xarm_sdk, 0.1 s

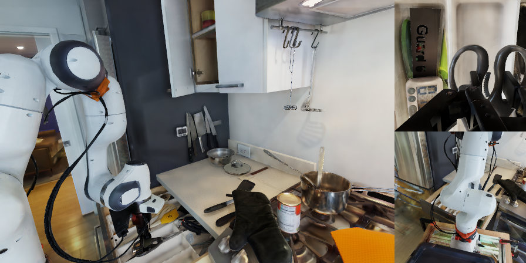R 332 19 -31, -7 3 -100, 36 93 0, 30. Camera -3 -570 566, 75 61 -24, 61 -79 -9
arm.set_servo_cartesian([331.5, 18.6, -30.7, 179.9, -4.2, 159.0])
arm.set_gripper_position(290)

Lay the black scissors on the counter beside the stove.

arm.set_servo_cartesian([334.3, 19.2, -29.6, 179.9, -4.1, 159.7])
arm.set_gripper_position(2)
